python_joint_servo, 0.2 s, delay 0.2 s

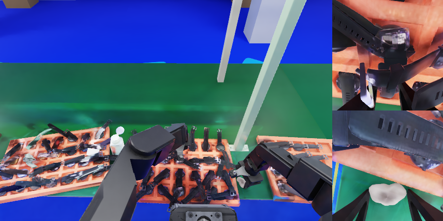R joints -52 37 70 -61 8 72 5, 440 -276 14, -6 17 -98, 95 31 -1, 56. L joints 68 8 -113 25 -58 -32 48, 586 6 44, 11 -5 -99, -7 100 -6, 30. Camera -8 48 917, 70 2 -71, 2 -100 -1
right.servo_j([-0.907, 0.645, 1.229, -1.069, 0.135, 1.250, 0.091])
right.gripper.move(0.056)
left.servo_j([1.195, 0.144, -1.965, 0.443, -1.012, -0.567, 0.840])
left.gripper.move(0.030)

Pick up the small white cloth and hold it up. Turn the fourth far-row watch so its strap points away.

right.servo_j([-0.907, 0.645, 1.231, -1.070, 0.136, 1.252, 0.093])
right.gripper.move(0.031)
left.servo_j([1.196, 0.144, -1.964, 0.441, -1.010, -0.564, 0.838])
left.gripper.move(0.008)
